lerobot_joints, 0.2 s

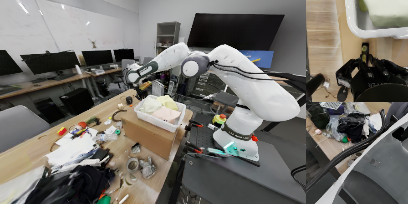R joints -3 58 -3 -62 -1 107 -1, 704 -68 295, -24 -1 -97, 5 100 -3, 26. Camera 272 515 789, 39 -72 -58, -87 -49 2
{"j1.pos": -2.9, "j2.pos": 58.0, "j3.pos": -3.0, "j4.pos": -62.0, "j5.pos": -0.9, "j6.pos": 106.5, "j7.pos": -1.0, "grip.pos": 26}

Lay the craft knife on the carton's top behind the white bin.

{"j1.pos": -3.6, "j2.pos": 58.3, "j3.pos": -2.4, "j4.pos": -63.3, "j5.pos": -0.9, "j6.pos": 109.2, "j7.pos": -3.8, "grip.pos": 0}
